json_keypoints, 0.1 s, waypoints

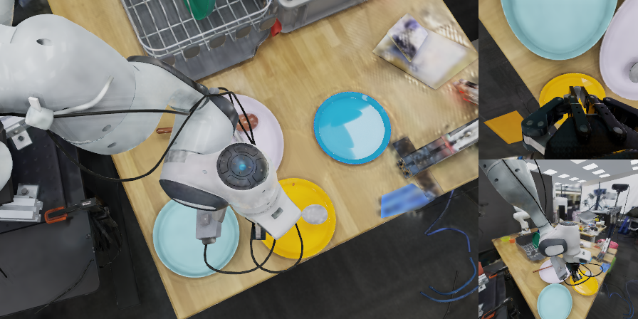R 533 -228 77, 12 -4 -99, 26 97 -1, 15. Camera 440 -396 1073, 7 28 -96, 97 -25 0
{"arm": {"points": [518.6, -223.0, 195.6, 528.7, -245.3, 76.8, 537.7, -211.2, 76.4]}}

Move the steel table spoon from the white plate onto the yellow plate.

{"arm": {"points": [534.2, -232.9, 144.1, 546.2, -246.1, 25.1, 550.9, -226.6, 25.1]}}
